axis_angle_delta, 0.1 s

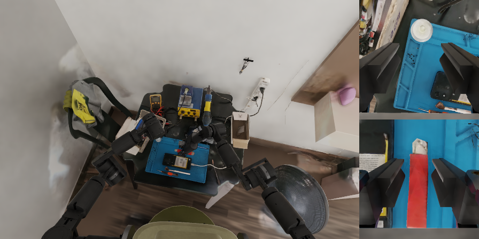R 509 39 20, 3 36 -93, 99 -11 -1, 31. L 549 183 126, 17 2 -99, 9 -100 0, 46. Camera 79 26 1257, 46 2 -89, 6 -100 1

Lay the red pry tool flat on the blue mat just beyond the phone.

right position: 0.0 0.0 0.6; rotation: 0.84 -0.27 0.48 0.2; gripper: 3.1
left position: -0.3 -0.6 0.1; rotation: -0.77 0.44 -0.46 0.6; gripper: 4.7
